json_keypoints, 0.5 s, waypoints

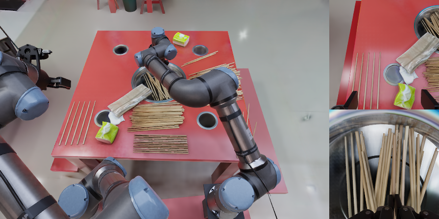R 805 -30 34, 0 0 -100, 31 -95 0, 6. L 378 361 419, 47 -1 -88, -2 -100 0, 88. Camera -116 -46 989, 54 -1 -84, -4 -100 -2
{"right": {"points": [804.8, -30.4, 154.0, 800.9, -17.5, 34.0, 809.0, -42.3, 33.9]}, "left": {"points": [321.0, 361.7, 524.7, 376.7, 306.9, 419.0, 379.2, 414.4, 419.3]}}

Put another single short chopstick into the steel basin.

{"right": {"points": [804.9, -30.3, 124.7, 801.9, -20.4, 4.7, 808.1, -39.4, 4.6]}}
